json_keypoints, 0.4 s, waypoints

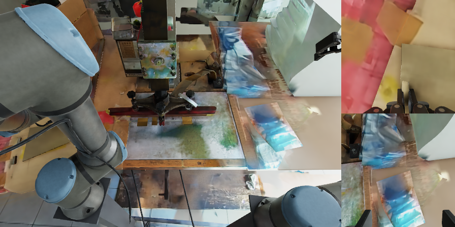R 374 -418 400, 45 -3 -89, -2 -100 2, 88. L 303 497 22, -1 0 -100, -68 74 0, 9. Camera -138 -6 739, 61 8 -79, 12 -99 -1
{"right": {"points": [320.3, -415.3, 507.3, 375.6, -364.6, 399.3, 373.0, -472.2, 401.2]}, "left": {"points": [303.8, 497.0, 142.5, 292.9, 507.2, 22.5, 312.5, 486.0, 22.4]}}

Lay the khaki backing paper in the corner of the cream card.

{"left": {"points": [310.7, 524.1, 144.5, 302.6, 530.7, 24.5, 316.6, 516.4, 24.5]}}
